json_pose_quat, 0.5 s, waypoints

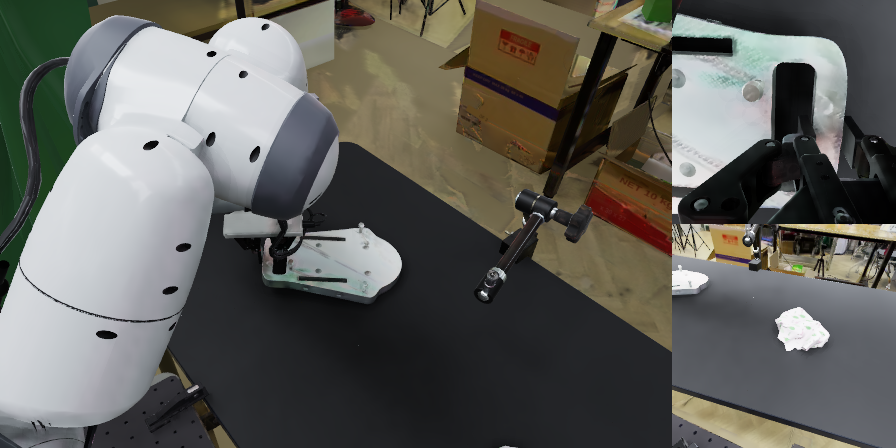R 413 422 41, -1 -1 -100, -84 54 0, 22. Camera 114 -258 817, 41 60 -68, 83 -56 0
{"arm": {"position": [0.413, 0.422, 0.041], "rotation": [0.005, 0.482, -0.876, 0.003], "gripper": 0.022}}

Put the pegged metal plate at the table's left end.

{"arm": {"position": [0.444, 0.563, 0.039], "rotation": [0.004, 0.215, -0.977, 0.003], "gripper": 0.000}}
